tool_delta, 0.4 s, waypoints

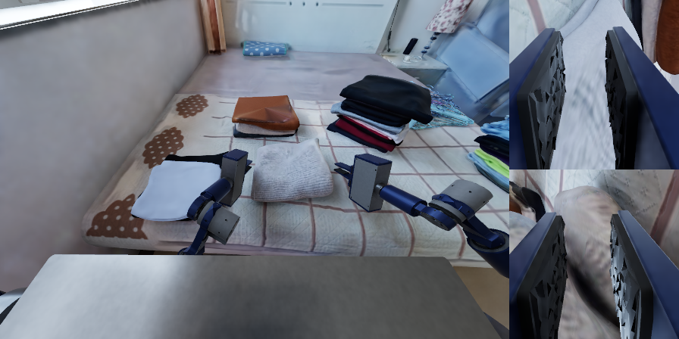R 324 460 405, -18 47 86, 11 88 -46, 16. L -18 459 414, 31 47 83, 16 -89 44, 15. Base. Camera 539, 1 76 65, 100 -2 0

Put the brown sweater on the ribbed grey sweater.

R503478510500500500499 L506513503500496502499 B500500500
